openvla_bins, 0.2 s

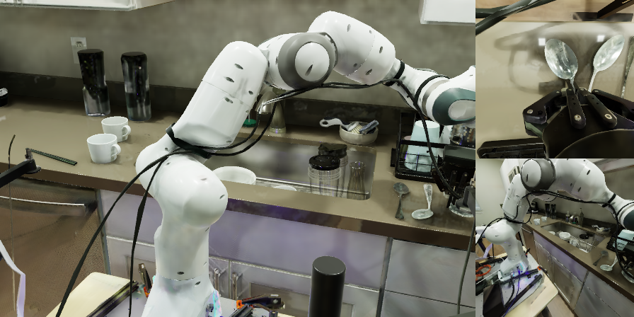R 541 113 1187, -6 91 42, -95 -17 25, 5. Camera 604, 0 -92 -40

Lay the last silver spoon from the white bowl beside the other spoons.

128 128 128 128 128 128 1
